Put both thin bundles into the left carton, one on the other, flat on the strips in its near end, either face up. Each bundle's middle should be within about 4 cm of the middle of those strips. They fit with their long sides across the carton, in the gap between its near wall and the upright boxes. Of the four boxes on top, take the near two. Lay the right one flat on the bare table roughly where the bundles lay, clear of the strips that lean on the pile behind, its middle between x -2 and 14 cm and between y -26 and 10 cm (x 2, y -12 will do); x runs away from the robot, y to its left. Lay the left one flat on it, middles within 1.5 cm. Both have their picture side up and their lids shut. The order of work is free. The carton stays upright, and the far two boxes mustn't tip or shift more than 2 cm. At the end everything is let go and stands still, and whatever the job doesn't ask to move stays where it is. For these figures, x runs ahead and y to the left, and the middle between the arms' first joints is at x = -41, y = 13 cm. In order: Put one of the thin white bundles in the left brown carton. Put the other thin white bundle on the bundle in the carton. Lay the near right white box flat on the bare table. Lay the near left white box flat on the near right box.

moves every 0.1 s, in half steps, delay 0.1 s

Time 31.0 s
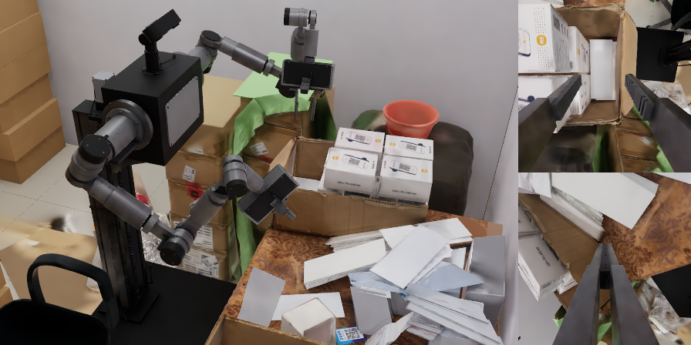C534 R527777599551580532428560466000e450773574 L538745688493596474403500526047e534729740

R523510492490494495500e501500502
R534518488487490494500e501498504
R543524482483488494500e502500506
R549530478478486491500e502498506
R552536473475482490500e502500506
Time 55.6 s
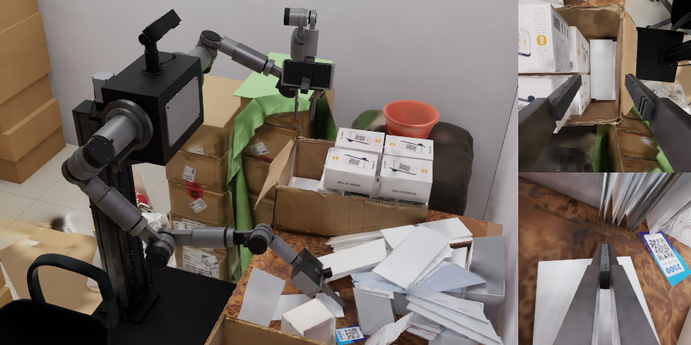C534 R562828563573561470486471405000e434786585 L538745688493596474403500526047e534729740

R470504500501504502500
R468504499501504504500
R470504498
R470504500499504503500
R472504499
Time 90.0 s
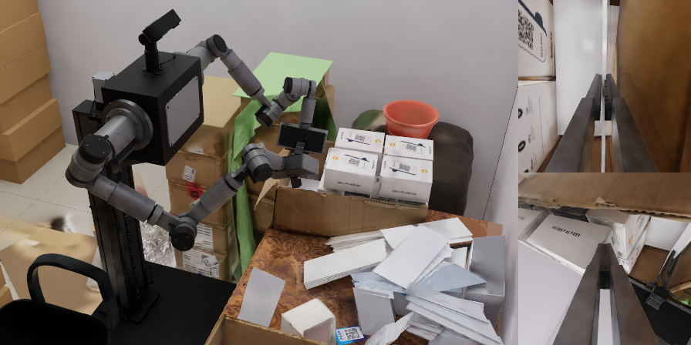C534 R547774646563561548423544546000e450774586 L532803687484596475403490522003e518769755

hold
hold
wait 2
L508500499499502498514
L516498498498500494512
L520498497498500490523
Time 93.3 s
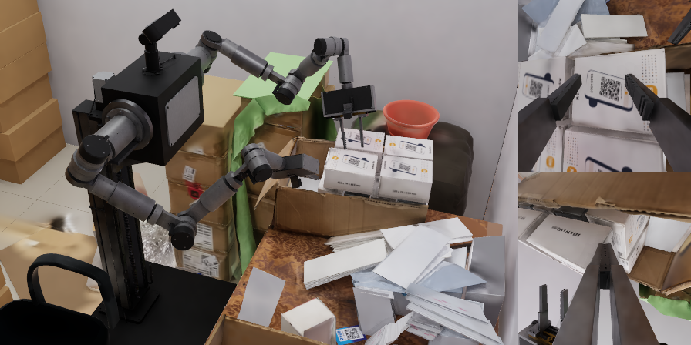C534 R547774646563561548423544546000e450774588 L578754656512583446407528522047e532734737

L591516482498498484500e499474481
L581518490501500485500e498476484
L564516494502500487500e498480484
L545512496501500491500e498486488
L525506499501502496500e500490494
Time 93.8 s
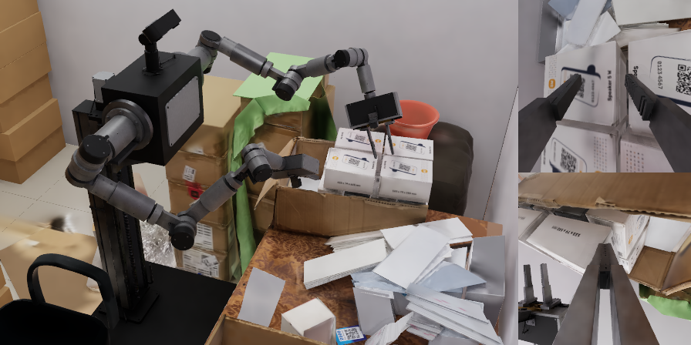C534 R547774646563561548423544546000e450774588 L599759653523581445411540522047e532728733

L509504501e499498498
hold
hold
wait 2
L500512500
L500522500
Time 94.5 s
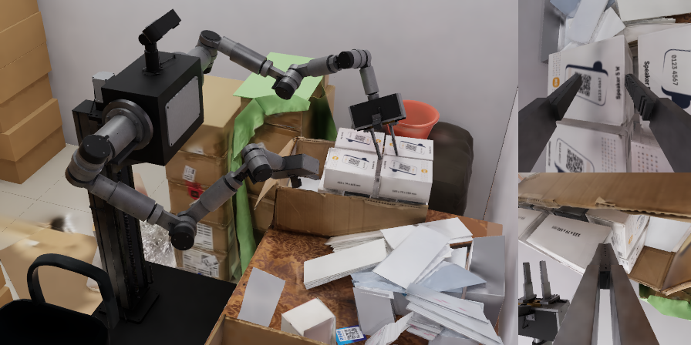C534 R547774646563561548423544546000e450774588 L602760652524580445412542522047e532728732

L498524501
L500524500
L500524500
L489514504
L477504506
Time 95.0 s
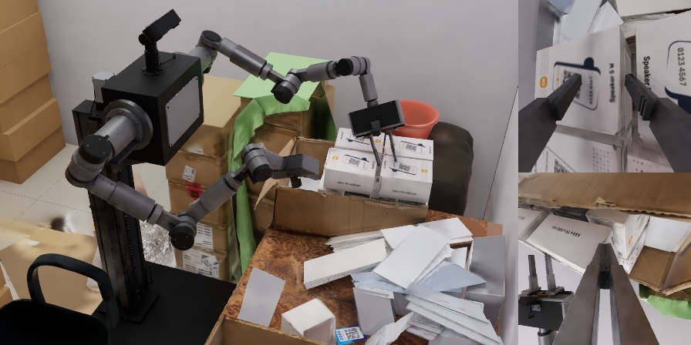C534 R547774646563561548423544546000e450774588 L601765652524580445412542522047e531732732

L472502506
L473504508e489536500
L473502508e489534498
L477502506
L476502504
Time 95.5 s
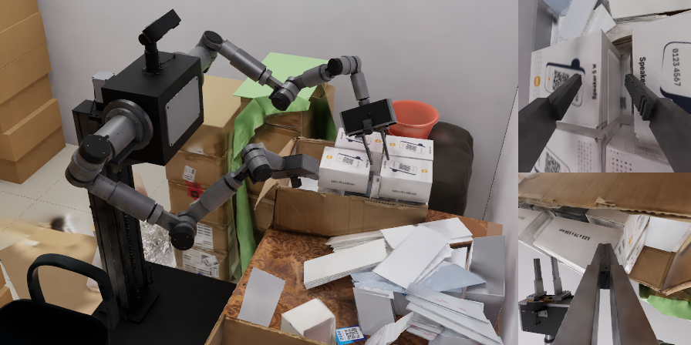C534 R547774646563561548423544546000e450774588 L595765654525580445412543522047e529740734

L473502508
L473504508
L473504508
L471504508
L475502507
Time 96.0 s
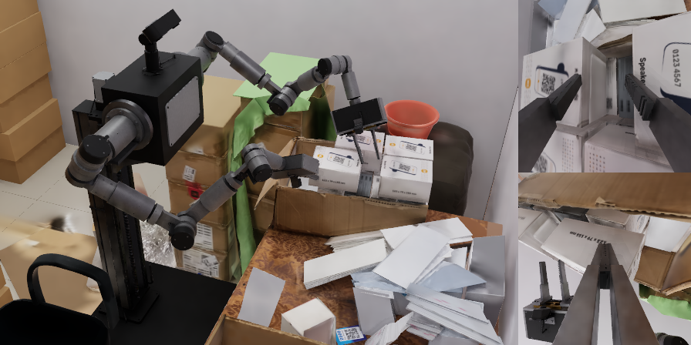C534 R547774646563561548423544546000e450774588 L588765655525580445412543522047e528745735

L487486505
L494470502
L476448528505498515482
L457432556511498530482
L475454537508500516491
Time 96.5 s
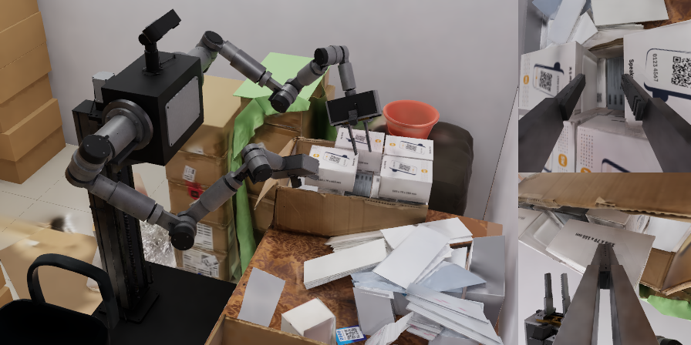C534 R547774646563561548423544546000e450774588 L582758661518583448409534523035e529742735

L495484508
hold
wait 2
L484506510500498506500e501508508
L447518541501498521500e501522527
L407532578506498534500e500538547
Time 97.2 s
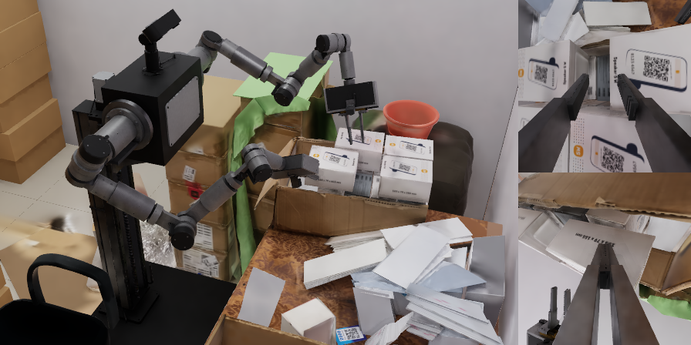C534 R547774646563561548423544546000e450774588 L576754665511586450406526523031e531737737

L389538600513498536500e500544558
L398536601515500529500e496540555
L436524570512500517500e496526536
L477512530506500506500e499510515
L496502506
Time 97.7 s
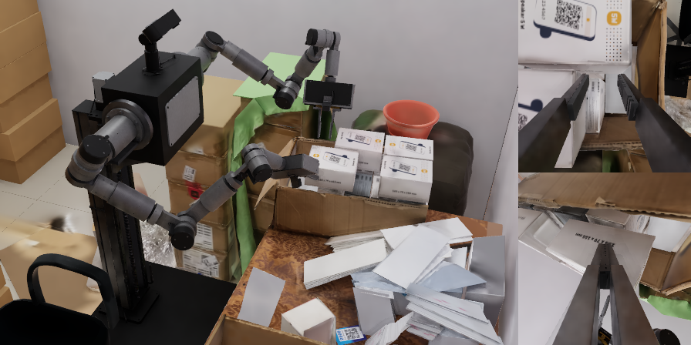C534 R547774646563561548423544546000e450774588 L555762687491591459402500522031e531745748

hold
hold
hold
R501500502 L502512499
R501500504 L501524497
R502500506 L499528498
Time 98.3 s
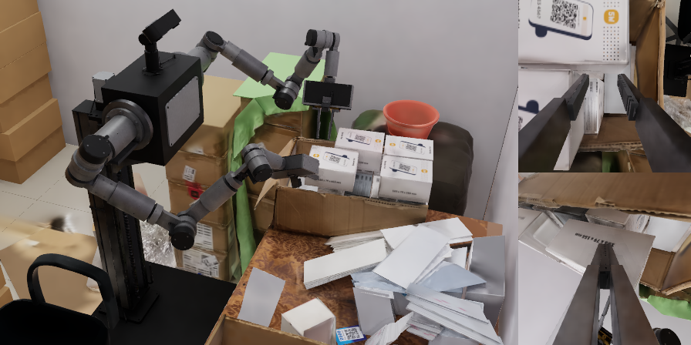C534 R547775646563561548423544546000e450774588 L554764687490591459403500523031e530746748

R502500506 L499522498
R502500506 L501522497
R502500506 L501526497
R502500506 L501528497
R502500506500498500500 L502520499
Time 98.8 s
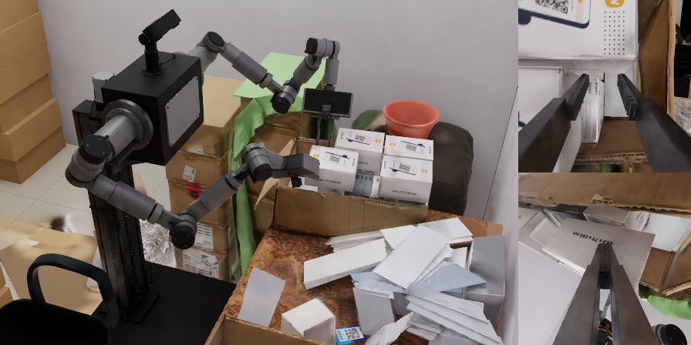C534 R547775647563561548422544546000e450774589 L554770686490591459403500523031e529751749

R502500506 L499516492
R503500508e498500518 L498518482
R505500507e498500518 L498518482
R503500514 L495508481
R506500521 L494502477
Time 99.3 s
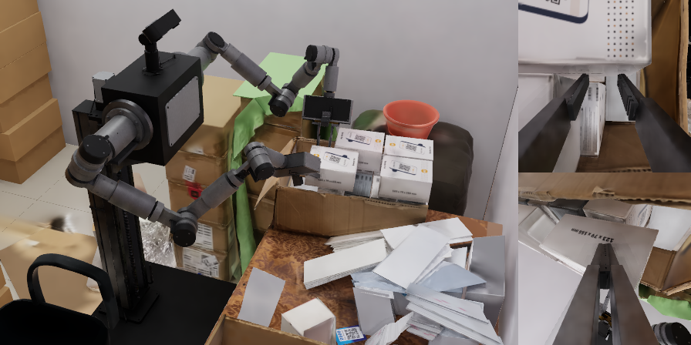C534 R548775648563562548423544545000e450773592 L554775683491591460403500522031e528753748

R503492514 L496492484
R498482507 L497482492
R498444507 L497446492
R500410506 L497410492
R500440506e519470523 L499440492
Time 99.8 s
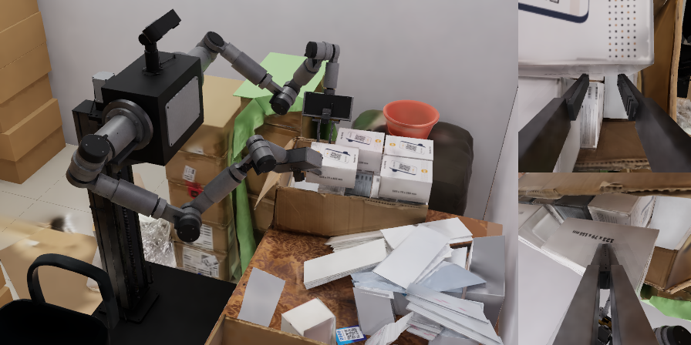C534 R549769648562563546422544545000e453769593 L554769683491592462402498520031e529749746

R498484507e499494522 L498482490
R497498510 L497498492
R500498506 L499496492
R500496506 L499496492
R498496507 L497496492
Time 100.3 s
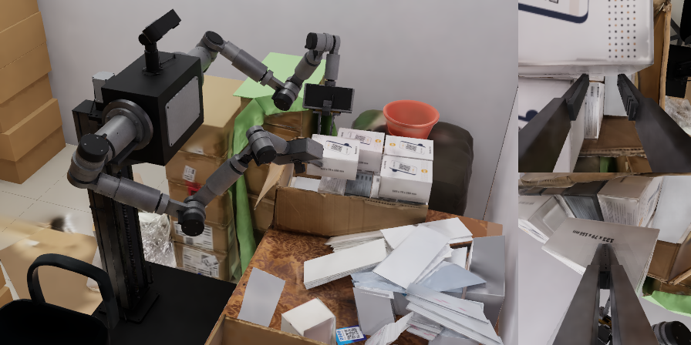C534 R549764648563563546423544545000e455766595 L554764683491592462402499520031e530745744

R498496507 L497496491
R498496507 L499498492
R499496504 L499498492
R499496504 L497496491
R498498507 L497496492
R498498507 L499496492
R490496497 L491496482496504499500
R483496489502502499500 L484498474496506499500
R480498486 L481498471497506499500
R479498484500502500500 L480496469
R480498486e486514509 L483496470497506499500
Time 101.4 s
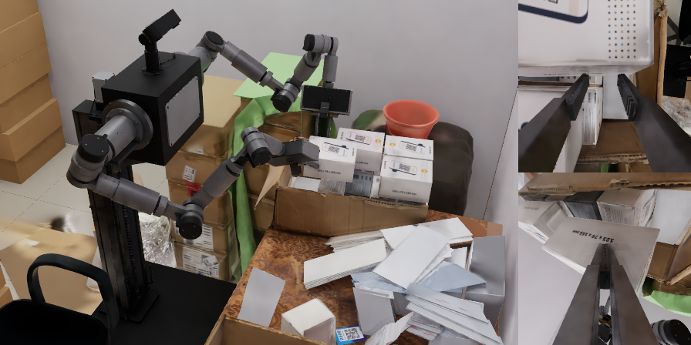C534 R546764645564563545423544546000e454768594 L552764680490592462403499522031e530745742

R480498486502502499500e485514512 L483496470496506501500
R480498486 L481496471496506501500
R487498494 L488496479
R487498494502502499500 L488496479
R483498489 L483496472497504499500
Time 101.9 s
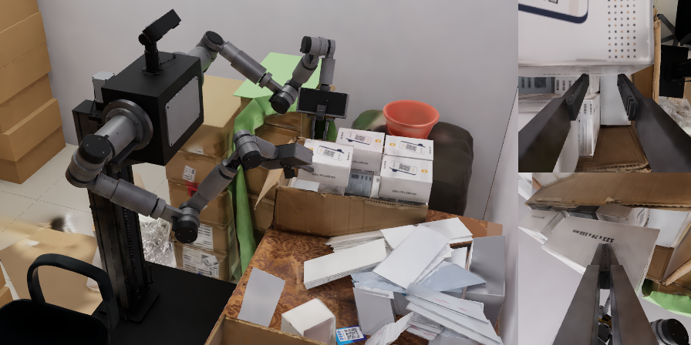C534 R542764641564563544424544548000e452771595 L548764675489592462403498525031e529745738

R482498485500502500500 L483496470
R480498486 L480496469496506499500
R480498486502502499500e488512507 L481496471496506499500e490504474
R480498486e488512507 L483496470e490504474
R480498486502502499500 L481496471497506499500
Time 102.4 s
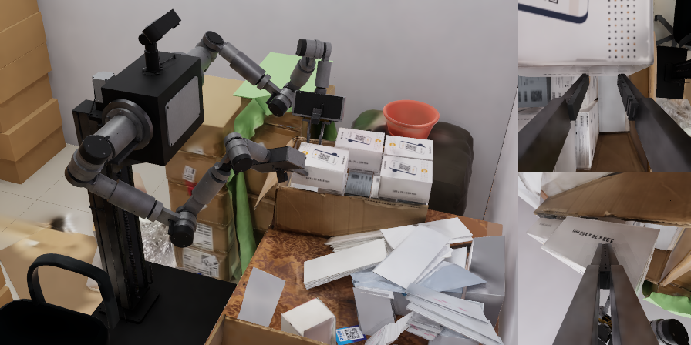C534 R537764635566563542426545550000e449774594 L544764669488592462404499527031e528746734

R489498493 L488496479
R487498494 L487498477
R483496489502502499500 L483498472496504501500
R482498485 L481496471496506501500
R480498486500502500500 L480496469
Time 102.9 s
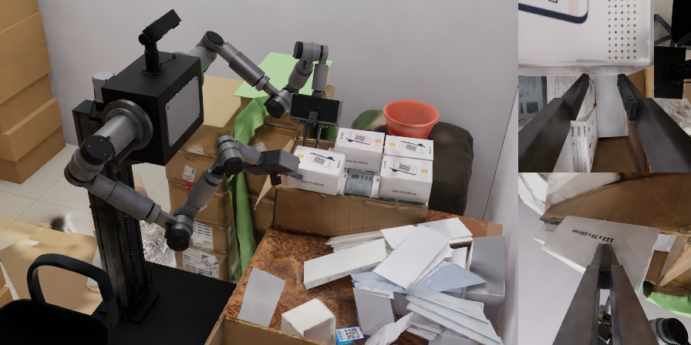C534 R532764631567563540427544552000e447776593 L541765665487592463404499530031e526746730

R480498486 L480496469497504499500
R482498485502502499500 L481496471497504499500
R479498484 L480494469496506499500
R487498494 L487494477496504499500
R489498493502502499500 L488496479497504499500e491502480
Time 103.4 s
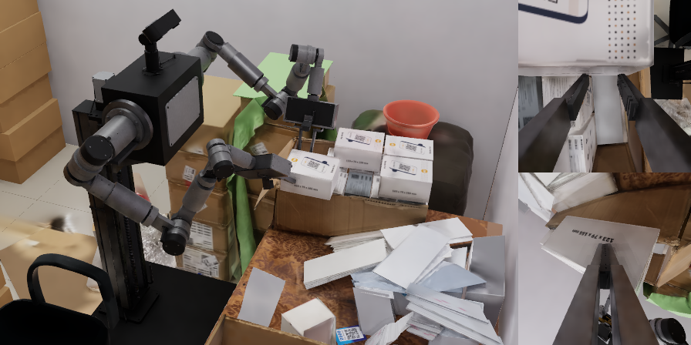C534 R527764626568562539428545554000e445778590 L537765659487592463405499532031e525745726

R483496487 L484496474e487502475
R480498486500502500500 L480496469496504501500
R482498485 L481496471496506501500
R482498485502502499500 L481496471496506501500
R480498486 L480496469
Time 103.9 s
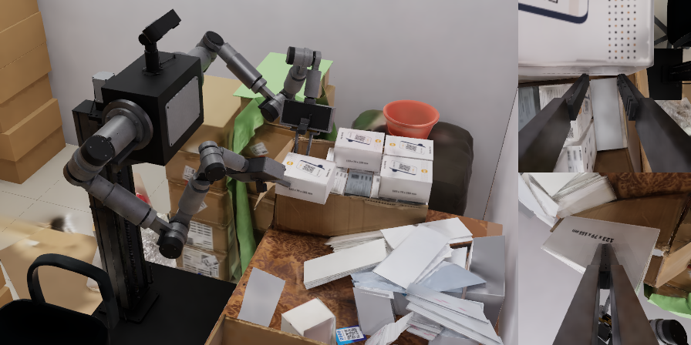C534 R523764621569563537430544556000e444779589 L533765654485592464406499535031e523745722

R480498486500502500500 L480496469
R490498495 L486496479
R491500493 L486498479497504499500
R484500486501502497500 L483498472
R482500485e487510505 L480498469496506501500
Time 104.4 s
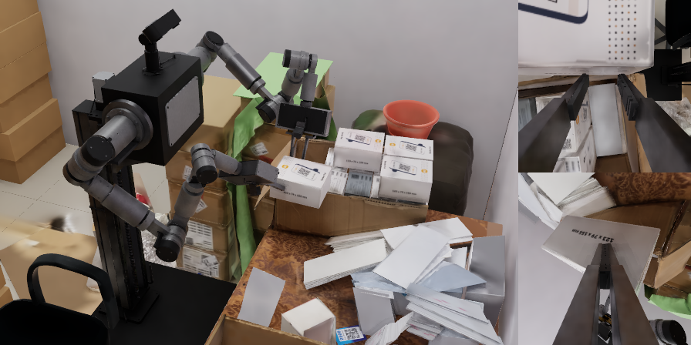C534 R519764617570563535431545557000e442780587 L530765650485592464407499536031e521745718

R482502485e491508503 L480500469496506501500
R482502485500502500500 L481500471e484502478
R482502485 L480498469e483502476
R482502485502502499500 L478500470496504501500
R482506485 L481502471496506501500
